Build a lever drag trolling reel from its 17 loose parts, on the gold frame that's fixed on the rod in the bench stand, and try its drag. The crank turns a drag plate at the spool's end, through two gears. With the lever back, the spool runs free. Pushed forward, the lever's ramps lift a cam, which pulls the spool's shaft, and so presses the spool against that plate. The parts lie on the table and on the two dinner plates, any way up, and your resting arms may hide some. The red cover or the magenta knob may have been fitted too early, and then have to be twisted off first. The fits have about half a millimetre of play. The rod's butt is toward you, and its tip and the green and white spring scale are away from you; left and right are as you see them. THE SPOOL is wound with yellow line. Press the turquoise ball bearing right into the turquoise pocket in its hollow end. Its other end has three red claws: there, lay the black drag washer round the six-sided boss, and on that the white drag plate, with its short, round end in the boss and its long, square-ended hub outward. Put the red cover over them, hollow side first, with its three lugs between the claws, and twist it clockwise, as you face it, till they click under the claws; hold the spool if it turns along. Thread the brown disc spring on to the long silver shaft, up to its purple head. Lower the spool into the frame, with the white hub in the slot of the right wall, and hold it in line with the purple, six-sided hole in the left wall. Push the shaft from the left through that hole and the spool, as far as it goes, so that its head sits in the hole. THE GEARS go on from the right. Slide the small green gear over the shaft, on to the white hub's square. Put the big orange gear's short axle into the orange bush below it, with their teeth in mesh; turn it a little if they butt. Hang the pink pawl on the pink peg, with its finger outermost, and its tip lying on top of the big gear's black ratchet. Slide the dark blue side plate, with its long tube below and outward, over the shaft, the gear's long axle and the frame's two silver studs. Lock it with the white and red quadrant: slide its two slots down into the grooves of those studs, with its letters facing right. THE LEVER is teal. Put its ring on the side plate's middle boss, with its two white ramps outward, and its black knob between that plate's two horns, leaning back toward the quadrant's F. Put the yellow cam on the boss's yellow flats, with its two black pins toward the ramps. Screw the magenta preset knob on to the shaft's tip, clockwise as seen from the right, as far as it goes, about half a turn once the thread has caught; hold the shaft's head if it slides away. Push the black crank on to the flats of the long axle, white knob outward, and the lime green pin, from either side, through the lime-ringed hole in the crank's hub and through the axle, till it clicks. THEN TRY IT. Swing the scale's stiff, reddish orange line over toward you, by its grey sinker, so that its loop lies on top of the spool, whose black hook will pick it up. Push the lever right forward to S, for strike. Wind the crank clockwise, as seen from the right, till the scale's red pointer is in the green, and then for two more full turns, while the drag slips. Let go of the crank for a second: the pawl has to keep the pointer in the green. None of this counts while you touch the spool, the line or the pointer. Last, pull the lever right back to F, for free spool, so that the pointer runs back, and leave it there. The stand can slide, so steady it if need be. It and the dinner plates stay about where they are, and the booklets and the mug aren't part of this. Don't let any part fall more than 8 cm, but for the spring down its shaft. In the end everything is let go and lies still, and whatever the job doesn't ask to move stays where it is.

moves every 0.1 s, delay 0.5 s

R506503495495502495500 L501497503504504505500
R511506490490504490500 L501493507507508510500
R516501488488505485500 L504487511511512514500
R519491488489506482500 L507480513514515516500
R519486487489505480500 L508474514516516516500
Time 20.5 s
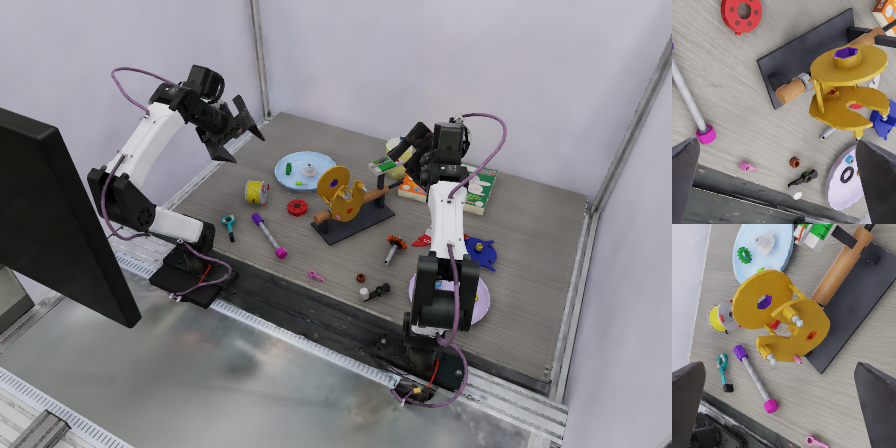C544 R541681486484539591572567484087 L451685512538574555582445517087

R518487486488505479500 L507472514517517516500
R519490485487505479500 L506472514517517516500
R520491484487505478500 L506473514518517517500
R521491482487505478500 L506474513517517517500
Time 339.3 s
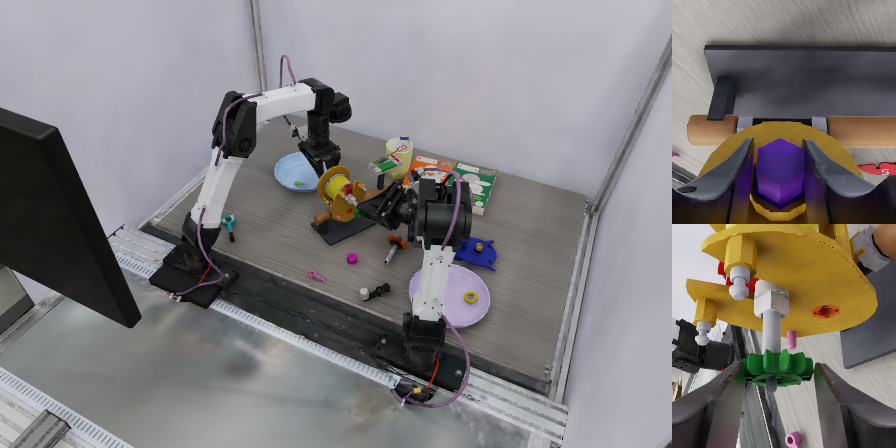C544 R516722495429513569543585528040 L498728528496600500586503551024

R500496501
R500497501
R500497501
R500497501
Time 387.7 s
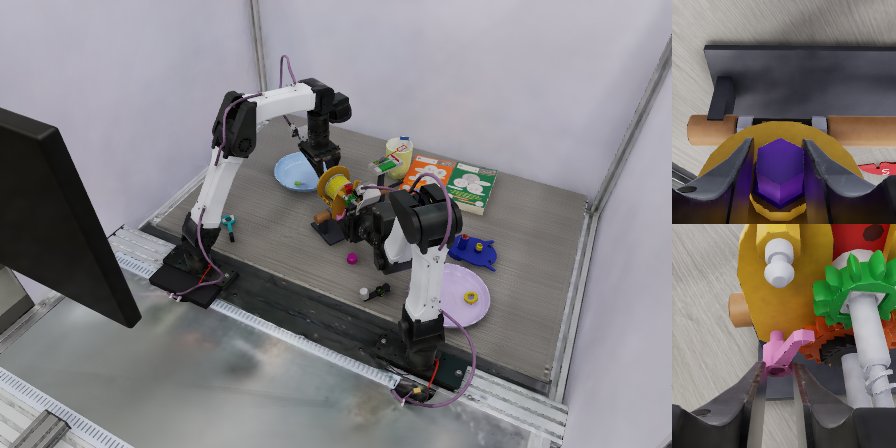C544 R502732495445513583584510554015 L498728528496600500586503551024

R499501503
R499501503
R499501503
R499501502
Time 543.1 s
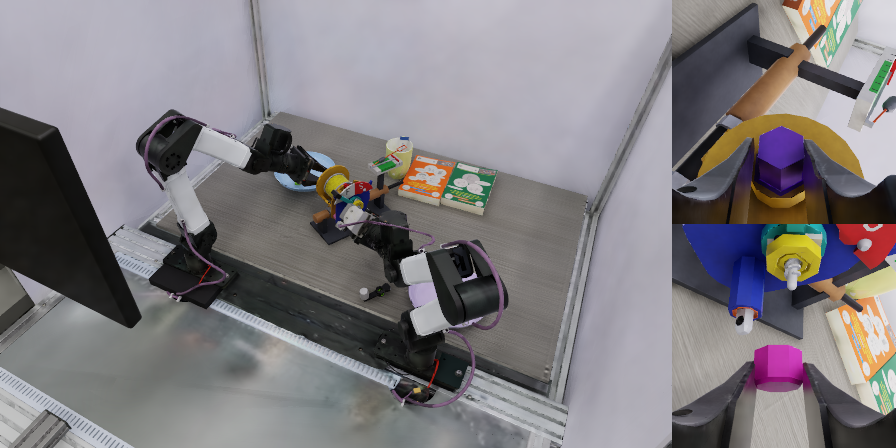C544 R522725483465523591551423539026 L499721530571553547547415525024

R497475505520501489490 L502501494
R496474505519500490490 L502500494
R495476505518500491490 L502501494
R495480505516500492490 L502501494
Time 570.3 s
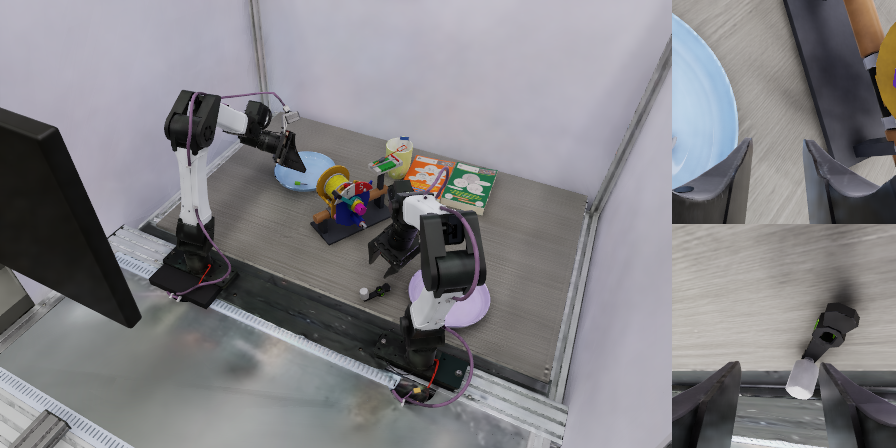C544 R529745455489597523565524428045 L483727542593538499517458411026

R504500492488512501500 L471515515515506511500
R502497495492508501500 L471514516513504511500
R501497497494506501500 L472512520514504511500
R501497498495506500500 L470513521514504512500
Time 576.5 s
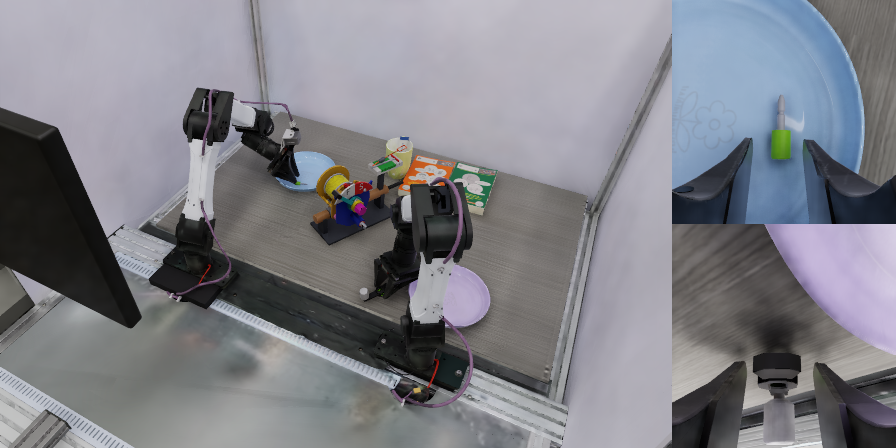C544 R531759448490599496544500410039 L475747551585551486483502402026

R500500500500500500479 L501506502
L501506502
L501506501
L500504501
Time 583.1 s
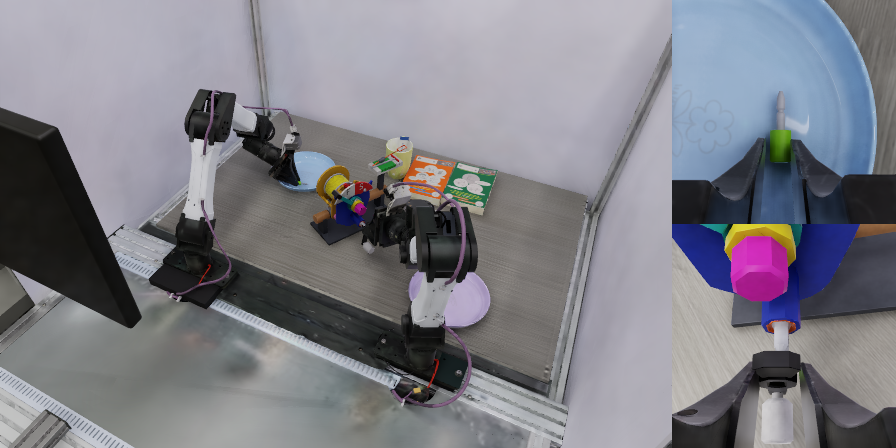C544 R519732486443524579582520553023 L476752551585550486483503402011

R500502499 L498502501
R500502499 L498501501
R500502499 L498501501
L498501501
R500502499 L498501501
R500502499 L498501501
R500502499 L498502501
R500502499 L498502501
R500503500 L498499501
R501504501499500499490 L498496501
R500504502 L498492501
R500502502 L498488501
R500499503 L498482500
R500497504 L498476500
R499497504 L498469501
R499496504 L499464504
R500496505 L500463507503500498491
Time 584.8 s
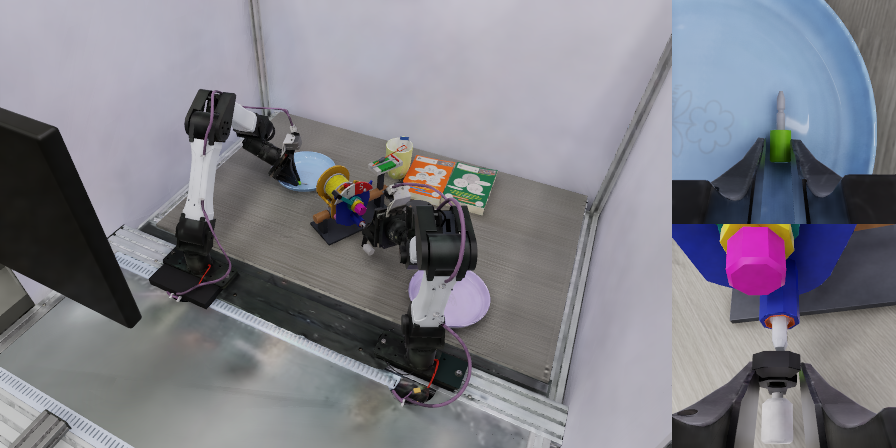C544 R519733486443526578582521553023 L476752551585550486482503402011

R499495505 L502459510505500496491
R499495505 L503459510506500495490
R499495505 L504459510506500495491
R498496504 L504461511507500495490
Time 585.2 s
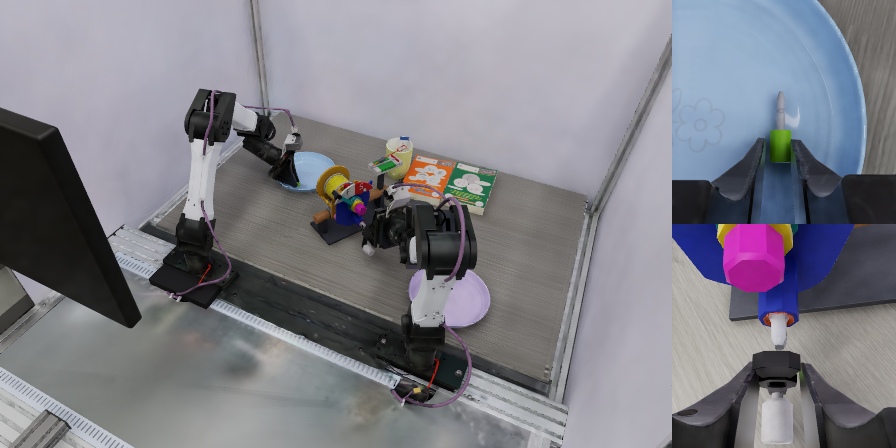C544 R519734486444527578583521552023 L475751549583554484482499402011

R498498503 L504461512507500495490
R497499501 L504461511507500494490
R497500501 L503462511506500494490
R497499501 L504464511506500494490
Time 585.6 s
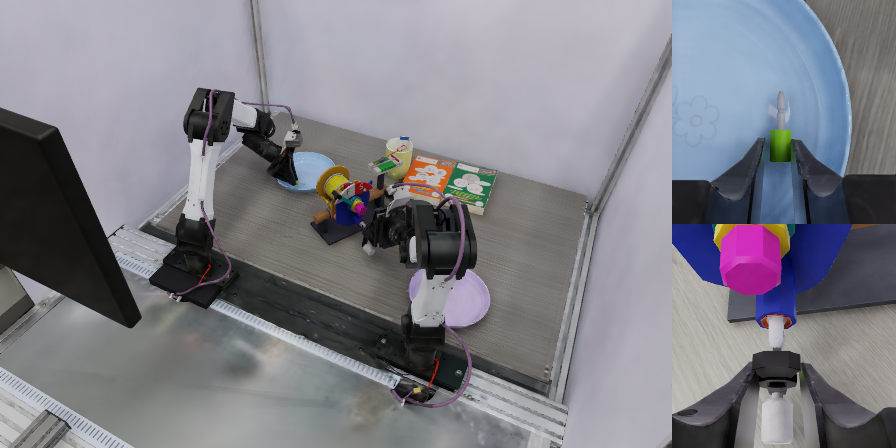C544 R520733487444526579583521552023 L474748548582554483482497402011

R498499502 L504466511507500494490
L504468511507500494490
L504469511507500494490
L503469511507500494490
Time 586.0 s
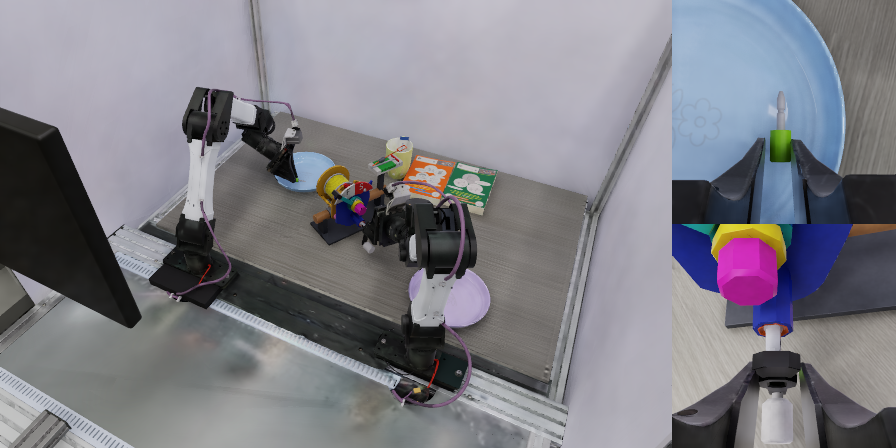C544 R519733488444526579583520552023 L474746548582555484482497402011

L503472510506500494490
L503479507504500495490
L503490502501500496490
L502499499
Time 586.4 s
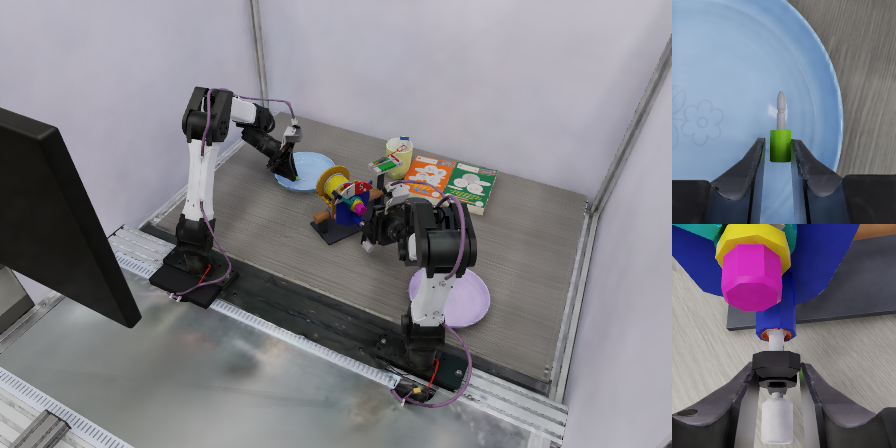C544 R519732488444526579583520553023 L475744549582555484482498402011

L501503498
L500504499
L499504499
L499505499
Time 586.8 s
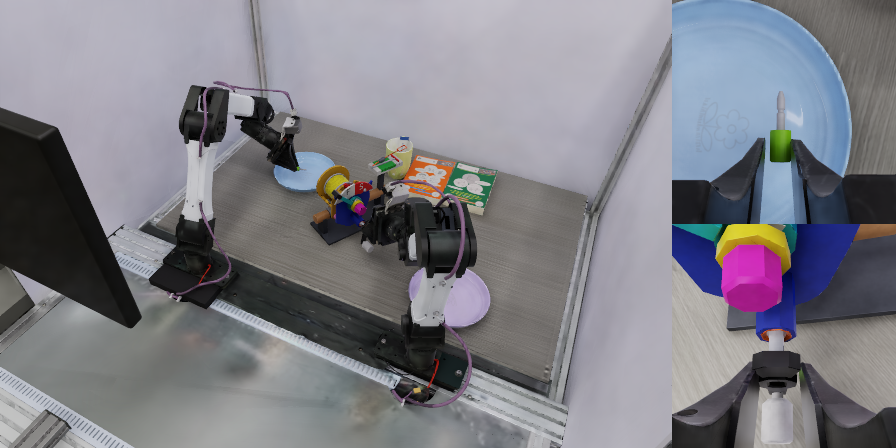C544 R519732488444526579583520553023 L476737551584552487482505402011

L499505499
L499505499
L498505499
L498505498
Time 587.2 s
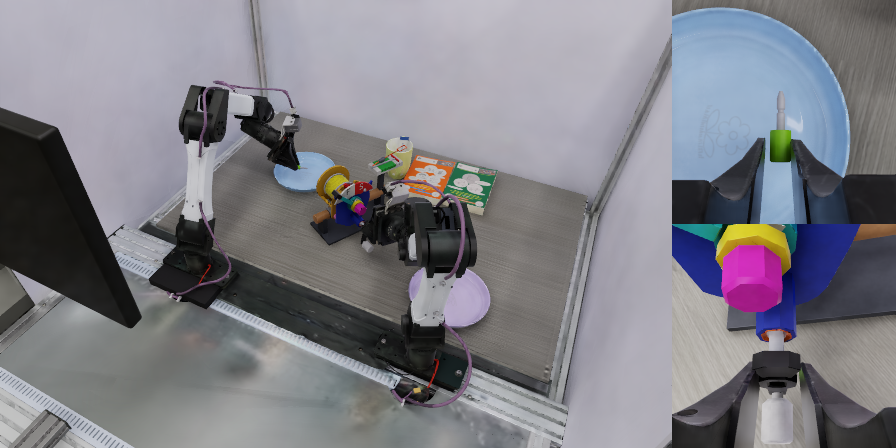C544 R519732488444526579583520553023 L476736551585551487482505402011

L498505498
L499505498
L500503499
L500502500
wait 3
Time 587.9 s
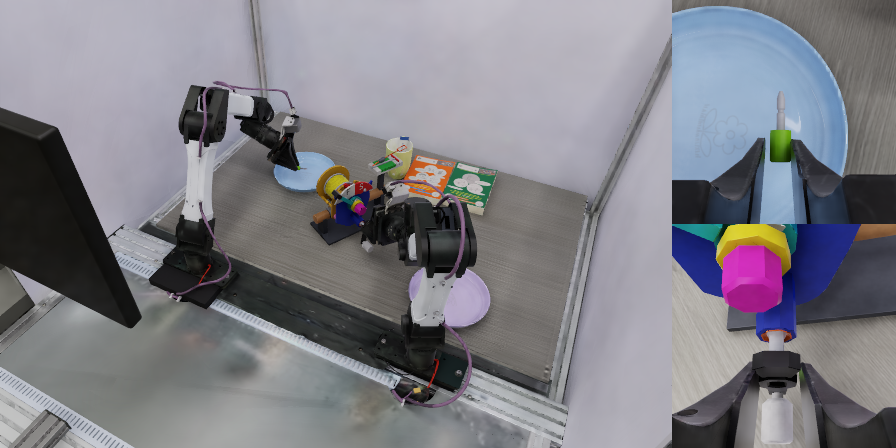C544 R519732488444526579583520553023 L476737550585551486482503402011

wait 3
R499500501
R498500502
R498500503
R497500503
R498500503
R498500503
R498500502
R498500502
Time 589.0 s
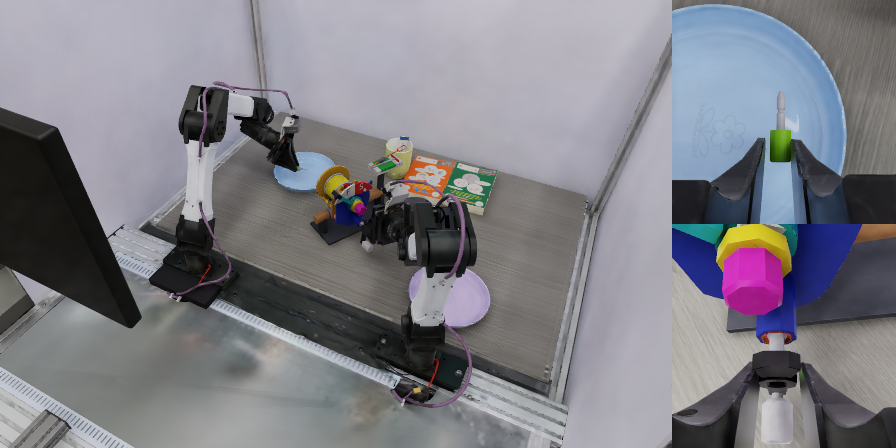C544 R518732489444525579583520553023 L476737550585551486482503402011

R498500502
R498500502
R499500502
hold
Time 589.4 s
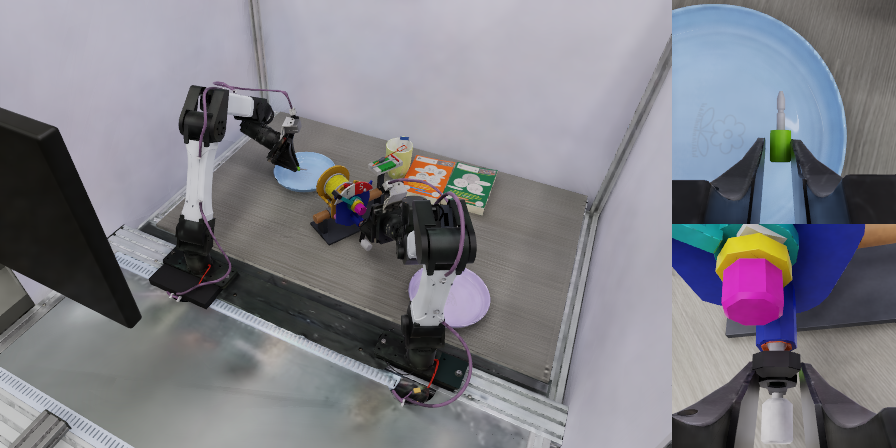C544 R518732490444526579583519553023 L476737550585551486482503402011

hold
hold
hold
hold
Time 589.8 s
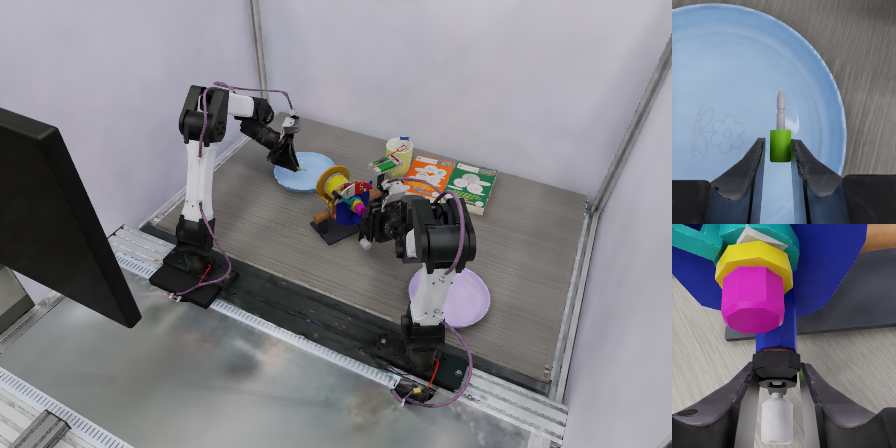C544 R517732491444526579583519553023 L476737550585551486482503402011

R499500500500499500490
R499500500501499499490
R499498501
R498496502503499499490
R498496502
R499496502
R499496502
R499496502
R499496502
R499496502
R499496502
R499496502
R499498500501500500521
R500501499500500500521
R500501499500500500519
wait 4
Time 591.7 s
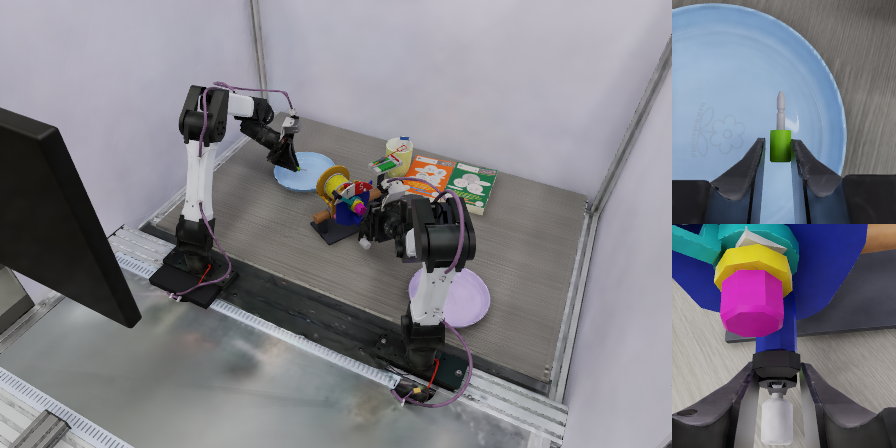C544 R517732491444525579583519553040 L476737550585551486482503402011

R505503485495499501500 L495492494502498502490
R511506471491497501500 L490484487504496503490
R513508466489497501500 L488480484505495503490
R522504466487500504500 L487466480509494503490
R525503471485503506500 L487459479512493502490
R524504475484504506500 L488466479510493503491
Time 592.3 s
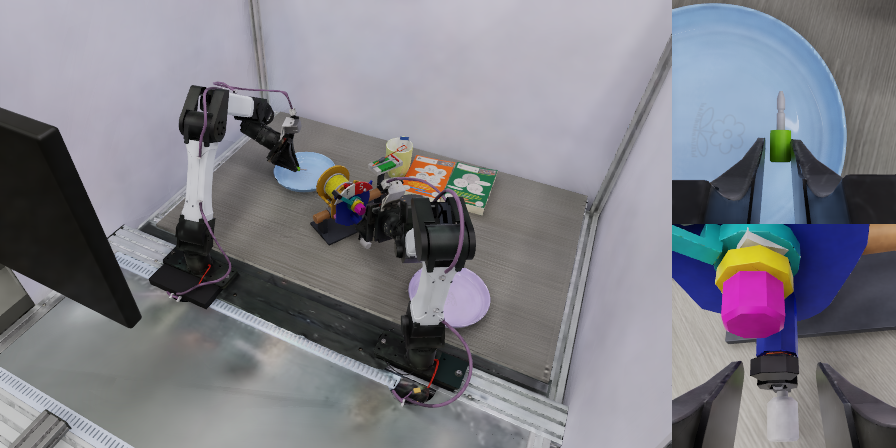C544 R517732491444525579583519553042 L476737550585551486482503402011

R521504484482505508500 L489468476509493503490
R515504493480504510500 L490471475509492504490
R510503499481503511500 L491478475507492504490
R511504503480505512460 L492476471509491505490
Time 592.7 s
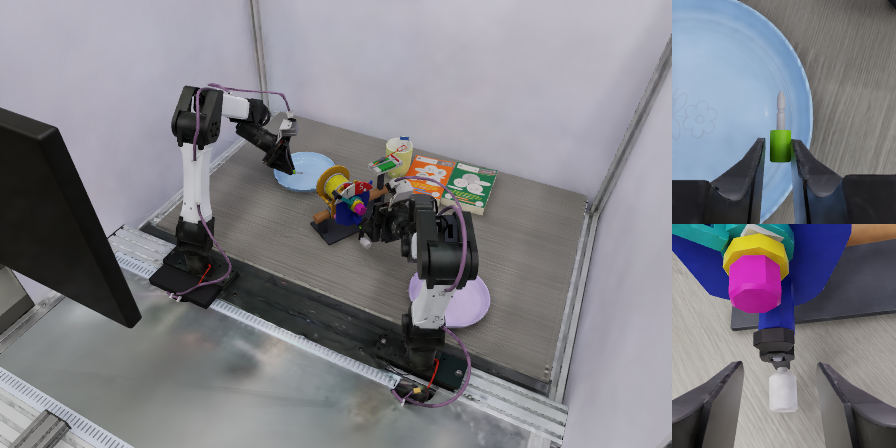C544 R523728486445527579583523550042 L472733543583555491487505401011

R510507503478506513460 L493474471511490505490
R508508501480505512471 L493480475509490505491
R508507504480506513500 L494478473511488506490
R507509506479507514500 L494480474512485507490
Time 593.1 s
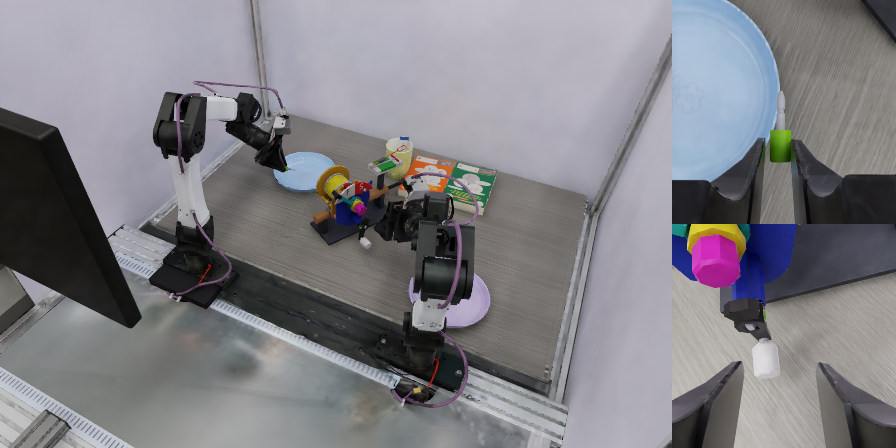C544 R531726485449532580585532542042 L468726534581558501493511401011

R505508504481506512500 L494487478509486506490
R505510507480507513500 L495484477512483506490
R505511509479508514500 L496484478514480506490
R505511507481507512500 L496490483511482505491
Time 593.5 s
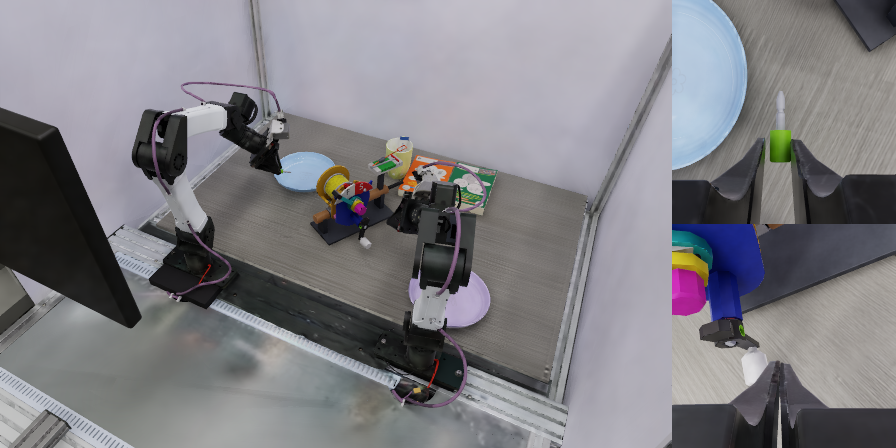C544 R534727489451539578584544531000 L467719525578561512499520402011

R505513508481508512500 L501487481513482503490
R503514508480508512500 L503487485513479501491
R503513509482508511500 L504491486512480501490
R502516511481508511500 L510490482512482499490
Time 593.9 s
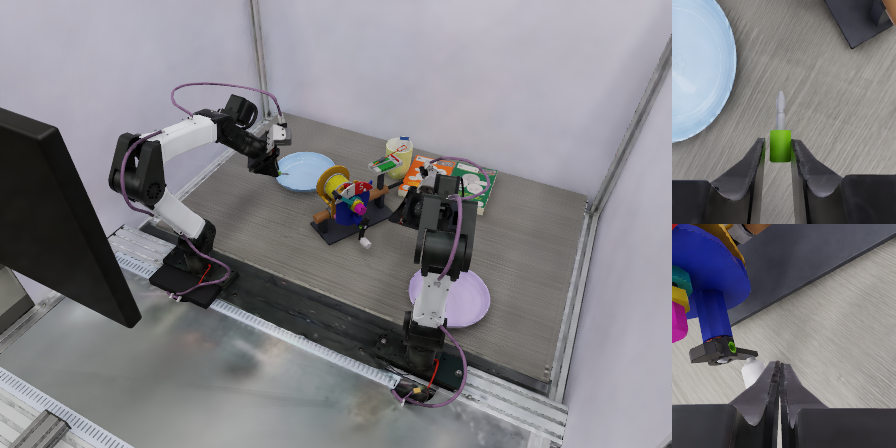C544 R536729493451545574580556519000 L467716514572565525507530405011

R501517509481509510500 L511488487513481497490
R500517511481509510500 L515491485513482497490
R498519513481508510500 L521494482513484497490
R494520513482507510500 L522496485513482497490
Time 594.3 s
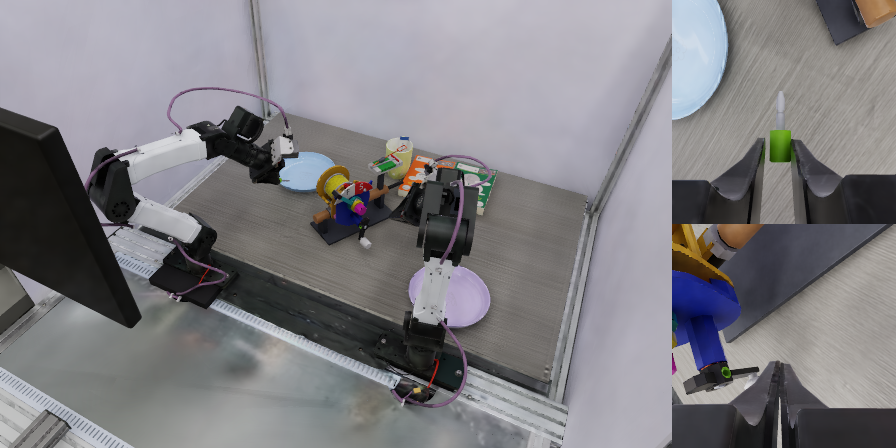C544 R537732499450551570575565506000 L470715502567565535509540409011

R492520513482506510500 L523498487512483496490
R489524514482506510500 L526495487512483495490
R488526516481506510500 L531491486513484492490
R488525515482506510500 L532485487512485490491
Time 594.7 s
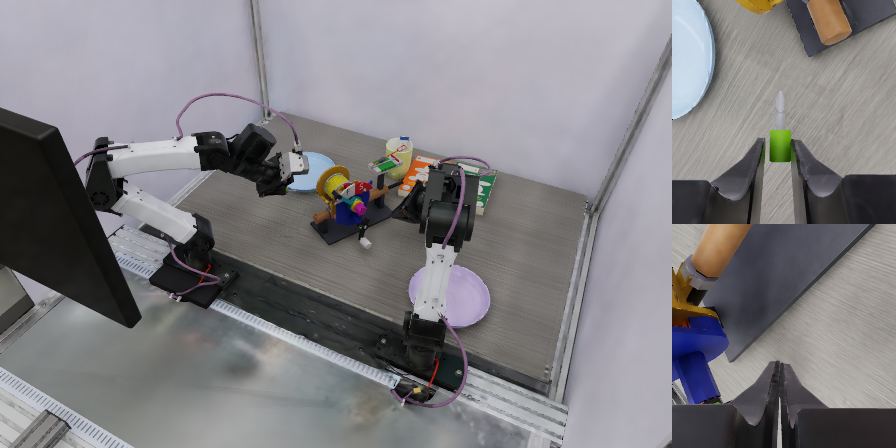C544 R538737504452556567570571491000 L475714492564562545512549414011

R487521512486505507500 L535487486512486490490
R487515510490504505500 L536490486511487490490
R489509508493503503500 L533490488511488491490
R490506509495502502500 L534495487510490492490
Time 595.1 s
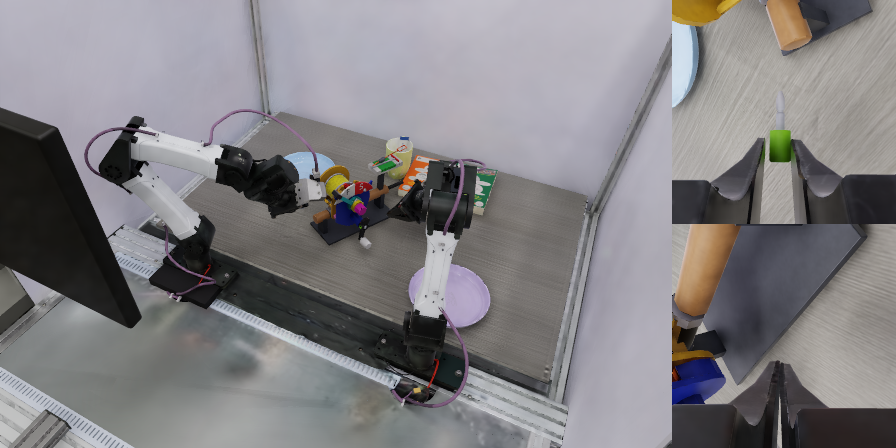C544 R537743511450560562563574479000 L481722484554564555512559420011

R492506508496502502500 L534497488510491493490
R493506507497501502500 L533496489510492494490
R494506505497501501500 L534500489510492495490
R495505504 L533502491510492495490
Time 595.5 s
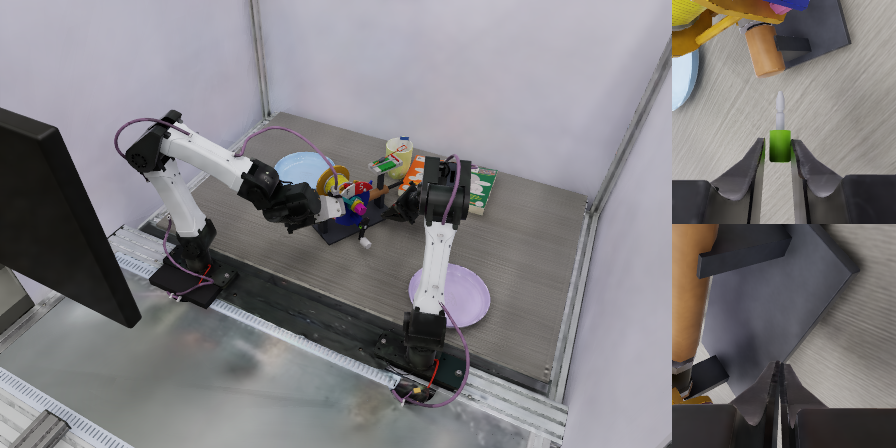C544 R533749516449563558559575470000 L490726477550559564516566427011

R496503503 L531501493510493495490
R497502502 L527498503509495495490
R498502501 L523492511507497494490
R498502500 L519486514506498493490
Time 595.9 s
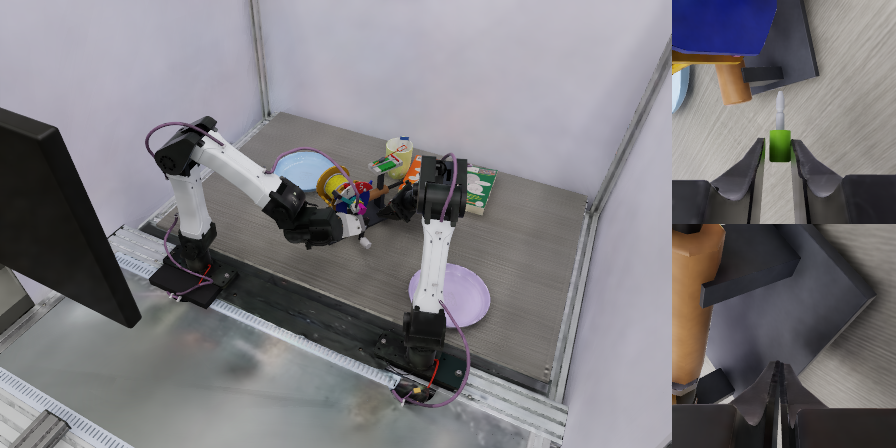C544 R531751518449564558558575469000 L500731472546556569518571431011

R498501499 L520483516506498492490
R498501499 L519484517506498493490
R499501499 L517485515506498494490
R499501498 L516486514506498495490
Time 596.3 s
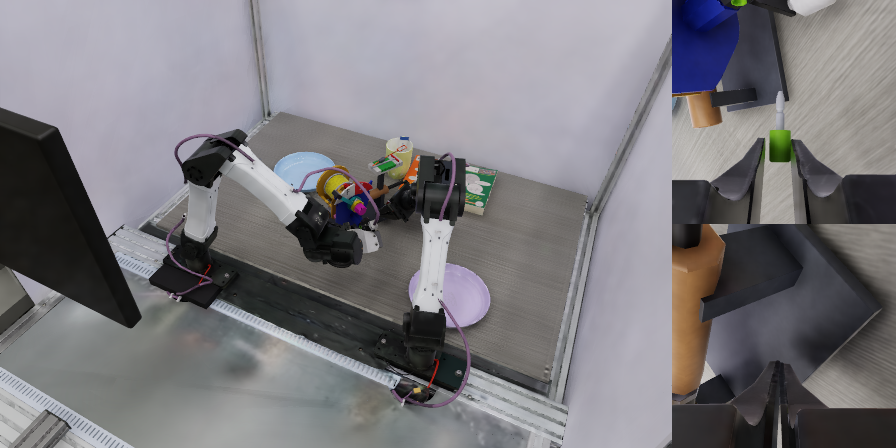C544 R530751519449564558558575469000 L506737469542554573518574435011

R499502498 L514486514506498495490
R499502497 L514485513505498495490
R499502497 L514484513505498495490
R500502497 L514485512505498495490
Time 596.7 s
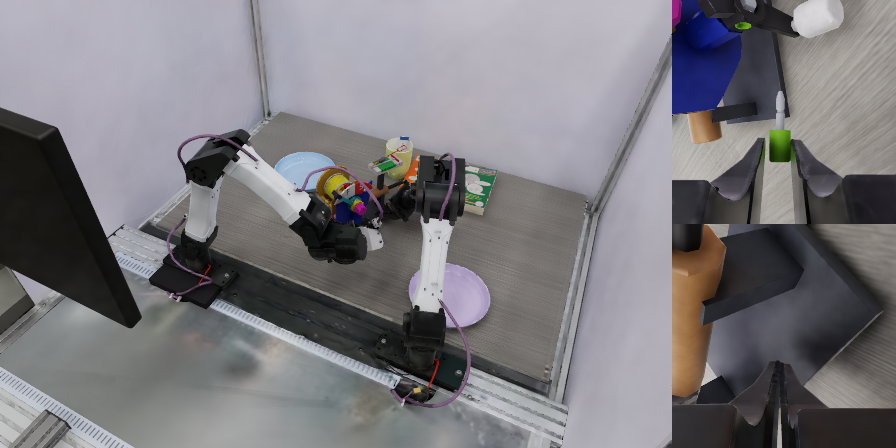C544 R530751520449564558558575468000 L510737472543552573521573435011

R500501498 L514485510505499495490
R500501498 L514485509505499495490
L513484507504499495490
L511485507504499495490
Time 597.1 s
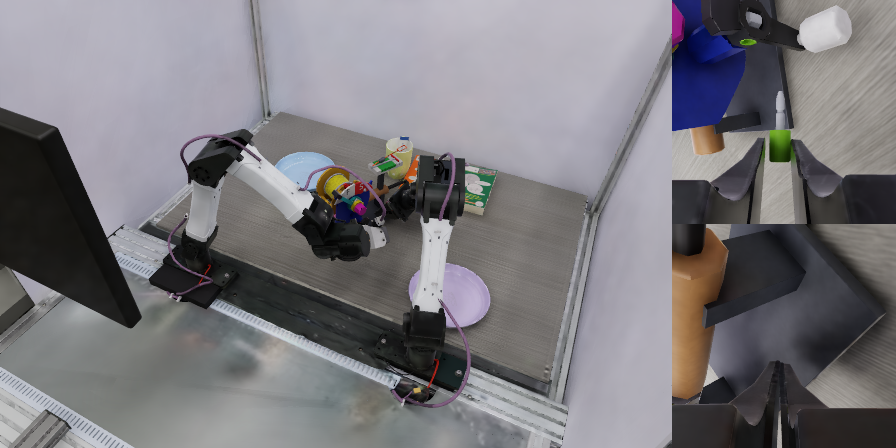C544 R530751520449564558558575468000 L511738474543552574521574436011

L510485506504498495490
L510485506504498495490
L509485506504498496490
L509485506504498496490
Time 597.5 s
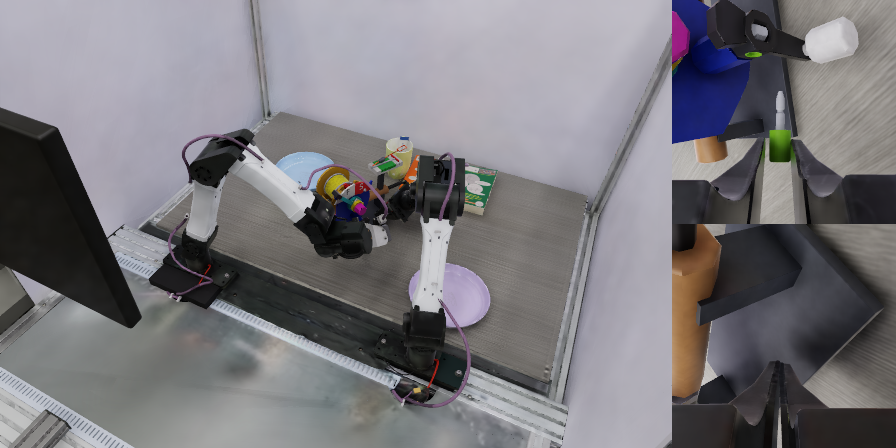C544 R530752519449564557557575467000 L512738476543551574521574436011

L508486505504498496490
L504490505504499497490
L501495503503499499490
L500498502
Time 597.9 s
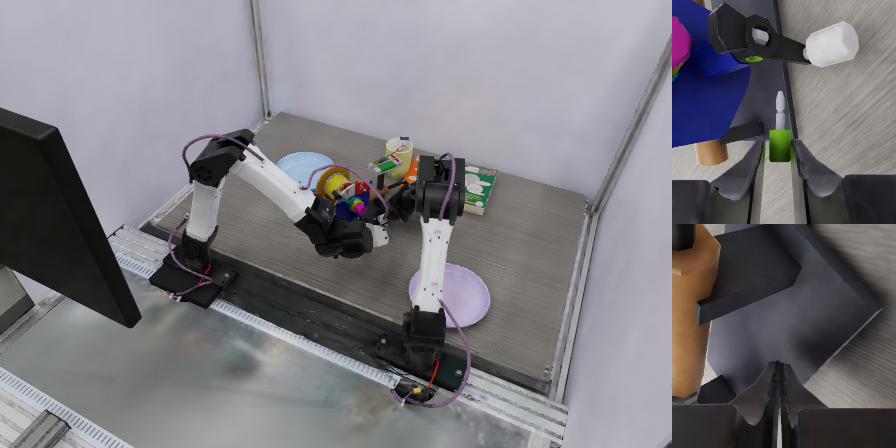C544 R530752519449564557557575467000 L513738476543551574522574436011

hold
hold
hold
hold
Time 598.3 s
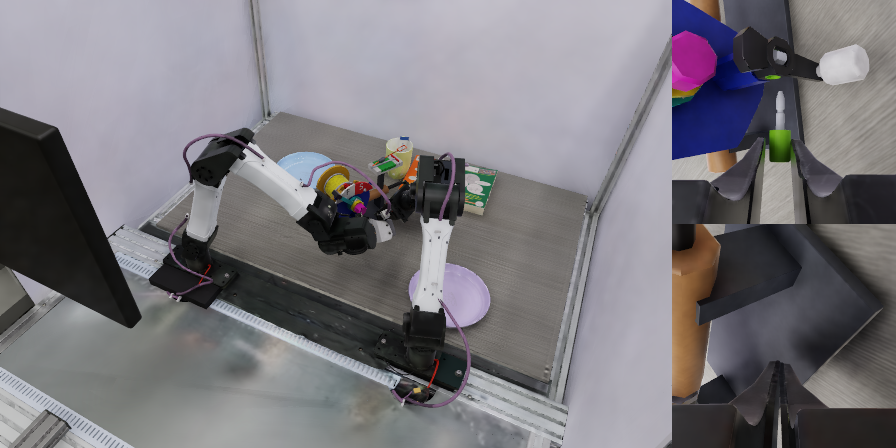C544 R530752519449564557557575467000 L515734477544547576525575439011

R499504503 L500501501
R497507507 L501501502500501500490
R497509507 L502501502
R497508508 L503501502
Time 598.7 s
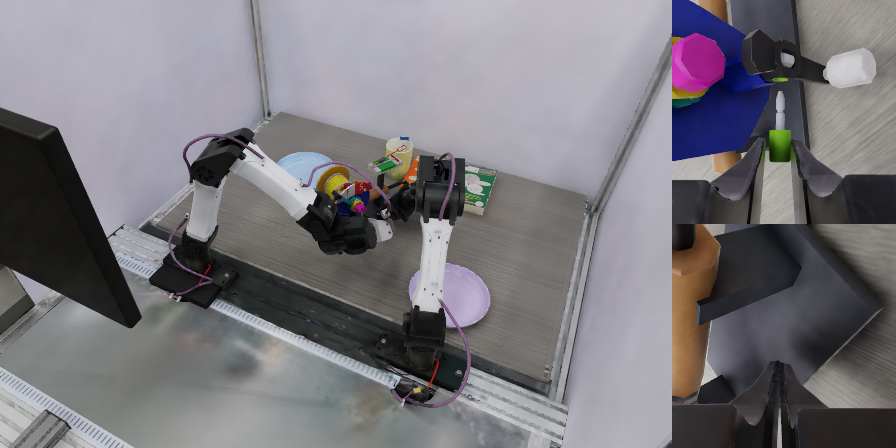C544 R530752519449564557557575467000 L515734478544547577525576440011

R499504509 L503502501
R500500510504500499500 L503502501
R501501508503500499500 L503503501
R501503507 L503503500
R501504505501500498500 L503502500
R502506504 L504502500
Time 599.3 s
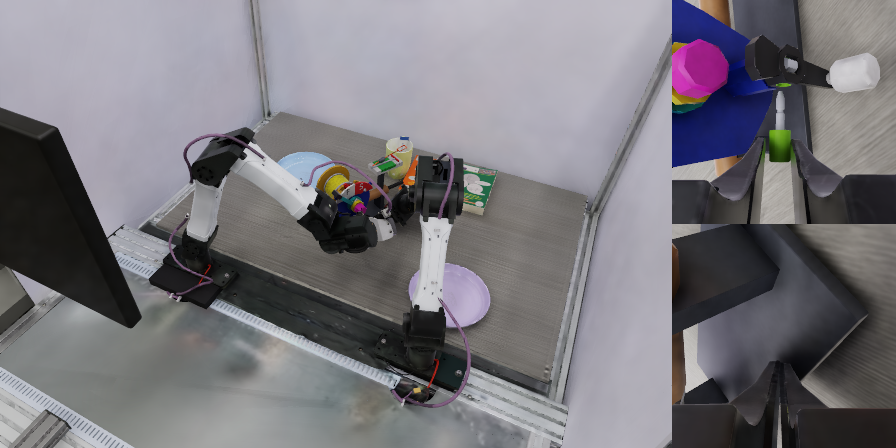C544 R529755519448566555557574464000 L516734479544546577525576440011

R502507503 L504501500
R502509502500500497500 L505501500
R503511501499501497500 L505501500
R503512500498501497500 L506502500
